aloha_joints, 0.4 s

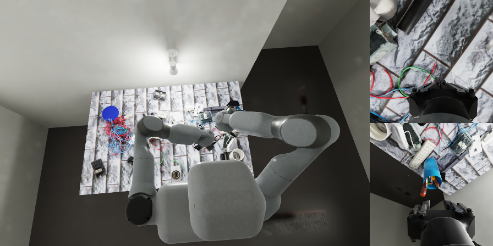R joints 85 71 -130 123 23 -33 -44, 478 -271 318, 47 -41 -78, 71 70 6, 39. L joints 161 90 -85 -86 -10 29 51, 336 -75 11, -1 0 -100, -57 82 0, 0. Camera 53 41 1354, 33 -1 -94, -7 -100 -1
[2.807, 1.564, -1.476, -1.497, -0.182, 0.512, 0.881, 0.00, 1.490, 1.242, -2.267, 2.151, 0.396, -0.574, -0.765, 0.44]

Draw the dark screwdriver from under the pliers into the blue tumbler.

[2.796, 1.546, -1.471, -1.448, -0.178, 0.446, 0.891, 0.00, 1.490, 1.242, -2.267, 2.151, 0.396, -0.574, -0.765, 0.44]
